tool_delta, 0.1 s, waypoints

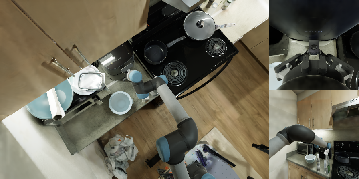R -45 1229 360, -20 93 31, 82 -1 57, 32. Camera 1371, 0 98 19, 100 0 0

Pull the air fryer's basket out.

R479501492501501500468
